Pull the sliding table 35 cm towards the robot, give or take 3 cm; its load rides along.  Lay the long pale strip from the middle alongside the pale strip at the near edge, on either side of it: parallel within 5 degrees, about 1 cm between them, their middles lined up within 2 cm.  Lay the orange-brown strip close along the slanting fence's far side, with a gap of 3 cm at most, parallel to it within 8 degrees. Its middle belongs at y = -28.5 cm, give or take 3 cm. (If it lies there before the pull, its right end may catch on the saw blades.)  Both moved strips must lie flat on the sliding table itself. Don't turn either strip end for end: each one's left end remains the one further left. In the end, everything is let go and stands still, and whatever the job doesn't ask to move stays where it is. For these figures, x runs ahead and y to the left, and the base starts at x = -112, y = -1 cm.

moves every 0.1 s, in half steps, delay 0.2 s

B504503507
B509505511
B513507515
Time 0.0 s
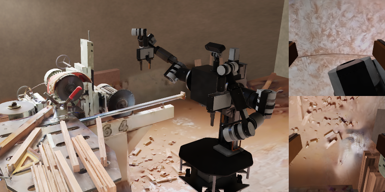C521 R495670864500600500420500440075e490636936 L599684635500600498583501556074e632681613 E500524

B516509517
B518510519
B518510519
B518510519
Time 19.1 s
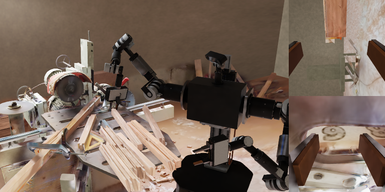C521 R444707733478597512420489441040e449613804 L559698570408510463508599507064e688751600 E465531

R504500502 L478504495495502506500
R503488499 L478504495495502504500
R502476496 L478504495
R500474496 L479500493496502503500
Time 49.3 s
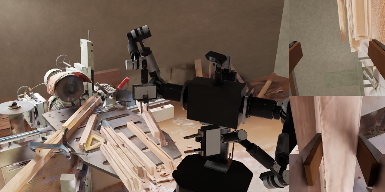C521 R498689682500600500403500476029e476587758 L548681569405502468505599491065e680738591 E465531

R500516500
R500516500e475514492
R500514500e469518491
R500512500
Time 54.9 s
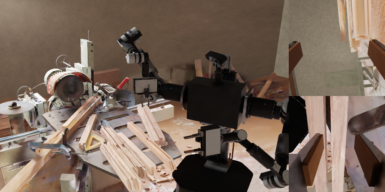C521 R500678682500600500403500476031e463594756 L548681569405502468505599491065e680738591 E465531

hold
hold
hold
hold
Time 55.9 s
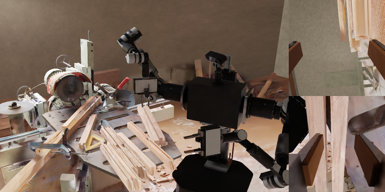C521 R500678682500600500403500476031e463594756 L548681569405502468505599491065e680738591 E465531

done
